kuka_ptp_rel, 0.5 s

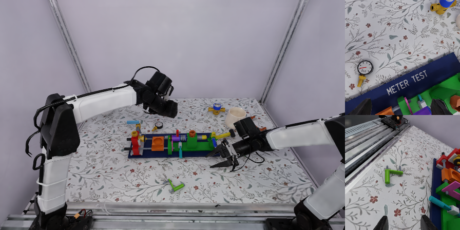R joints 26 92 39 -5 -64 -79, 205 -128 107, -18 91 -38, 86 33 38, 36. L joints -43 119 108 -41 -7 -20, 414 41 186, 53 -33 -78, -40 -91 11, 68. Camera -173 6 660, 77 2 -64, 1 -100 -2

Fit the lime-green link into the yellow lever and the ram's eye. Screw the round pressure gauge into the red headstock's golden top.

R: PTP_REL {A1 8.85, A2 9.05, A3 6.10, A4 -0.17, A5 2.78, A6 9.68}
R: GRIP(36.5)
L: PTP_REL {A1 7.88, A2 8.40, A3 6.69, A4 -2.53, A5 5.22, A6 14.36}
L: GRIP(68.1)
